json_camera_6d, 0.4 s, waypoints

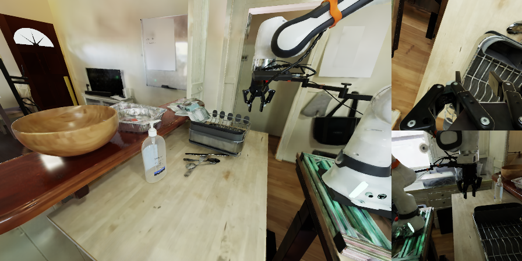R 285 -101 672, 4 89 46, -100 1 8, 46. Camera 464, 4 -90 -43
{"arm": {"position": [0.285, -0.101, 0.672], "rotation": [-0.068, 0.460, -0.885, -0.997, 0.005, 0.079], "gripper": 0.046}}

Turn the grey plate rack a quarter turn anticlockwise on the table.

{"arm": {"position": [0.286, -0.023, 0.784], "rotation": [-0.456, 0.368, -0.810, -0.889, -0.233, 0.394], "gripper": 0.046}}
